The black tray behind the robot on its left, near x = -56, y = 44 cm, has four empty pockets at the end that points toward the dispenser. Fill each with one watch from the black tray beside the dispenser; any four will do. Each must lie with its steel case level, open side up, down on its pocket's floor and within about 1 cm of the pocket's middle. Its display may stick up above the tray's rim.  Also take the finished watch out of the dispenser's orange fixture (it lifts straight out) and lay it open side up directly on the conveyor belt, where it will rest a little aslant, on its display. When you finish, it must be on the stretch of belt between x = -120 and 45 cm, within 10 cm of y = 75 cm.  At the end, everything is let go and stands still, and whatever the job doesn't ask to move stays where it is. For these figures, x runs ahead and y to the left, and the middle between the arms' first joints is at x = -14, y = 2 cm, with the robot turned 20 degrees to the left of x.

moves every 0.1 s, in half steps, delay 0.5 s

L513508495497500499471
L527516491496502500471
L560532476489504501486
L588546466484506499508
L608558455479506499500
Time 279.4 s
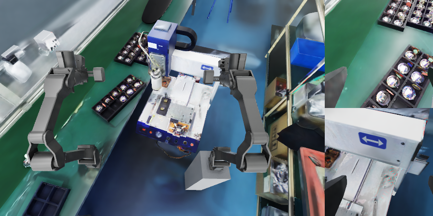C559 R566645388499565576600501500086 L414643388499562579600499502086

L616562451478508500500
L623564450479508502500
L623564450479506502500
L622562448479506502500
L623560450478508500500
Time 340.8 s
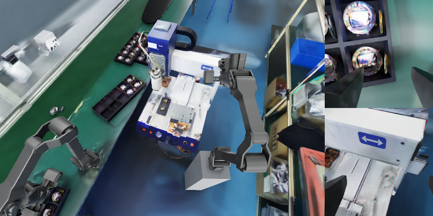C559 R566646388500566575600501500086 L379694264487597519535487593055

hold
hold
hold
hold
hold
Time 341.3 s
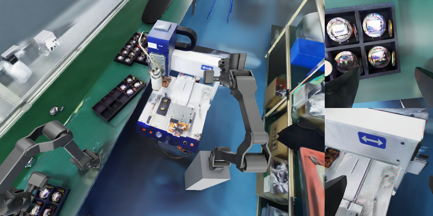C559 R566646388500566575600501500086 L376684259487597519535487593058

hold
hold
hold
hold
hold
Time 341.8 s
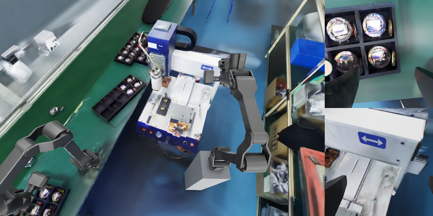C559 R566646388500566575600501500086 L376684259487597519535487593058

hold
hold
hold
hold
hold
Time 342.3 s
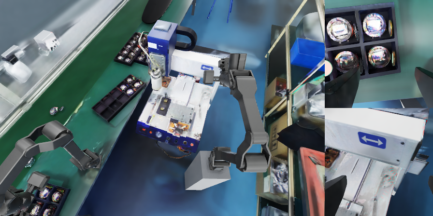C559 R566646388500566575600501500086 L376684259487597519535487593058

done
